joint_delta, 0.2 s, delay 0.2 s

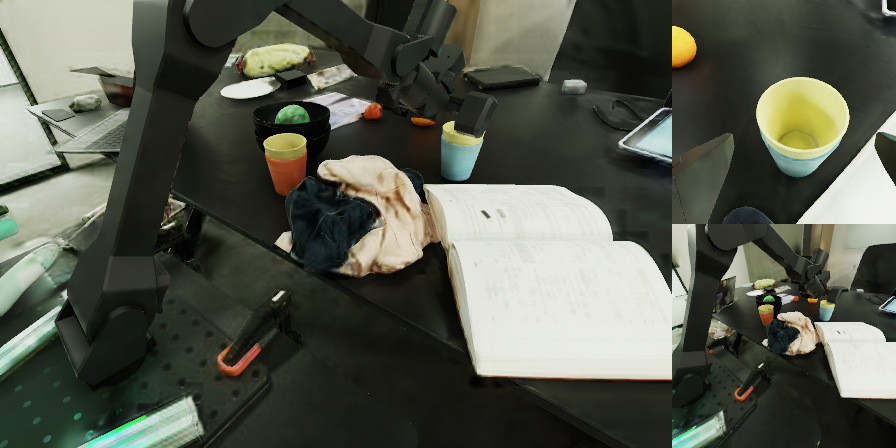R joints -6 121 92 -5 0 0, 597 -59 133, 82 -8 -56, -9 -100 0, 86. Camera -19 -326 374, 60 54 -59, 65 -76 -2

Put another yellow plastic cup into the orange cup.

R500614633480502500501
